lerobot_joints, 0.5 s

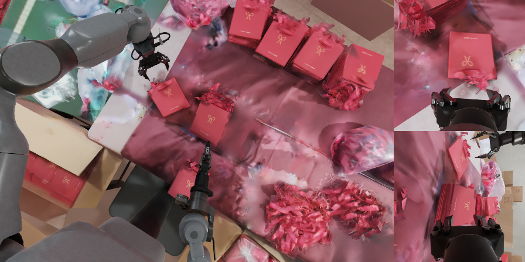R joints -85 62 -1 122 -80 -20 -28, 403 -44 112, 81 31 -49, 46 18 87, 52. L joints -26 -63 111 -43 -35 -31 55, 561 301 42, -14 -22 -96, -86 51 1, 89. Camera 367 -16 951, 8 5 -100, 53 -85 0
{"right_j1.pos": -84.5, "right_j2.pos": 62.3, "right_j3.pos": -0.9, "right_j4.pos": 121.6, "right_j5.pos": -80.1, "right_j6.pos": -20.2, "right_j7.pos": -27.9, "right_grip.pos": 58, "left_j1.pos": -25.9, "left_j2.pos": -62.6, "left_j3.pos": 110.9, "left_j4.pos": -43.0, "left_j5.pos": -35.0, "left_j6.pos": -30.5, "left_j7.pos": 55.4, "left_grip.pos": 100}

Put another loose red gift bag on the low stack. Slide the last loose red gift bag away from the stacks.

{"right_j1.pos": -88.5, "right_j2.pos": 68.4, "right_j3.pos": 2.9, "right_j4.pos": 120.1, "right_j5.pos": -84.3, "right_j6.pos": -29.3, "right_j7.pos": -23.7, "right_grip.pos": 59, "left_j1.pos": -25.9, "left_j2.pos": -62.6, "left_j3.pos": 110.9, "left_j4.pos": -43.0, "left_j5.pos": -35.0, "left_j6.pos": -30.5, "left_j7.pos": 55.4, "left_grip.pos": 100}
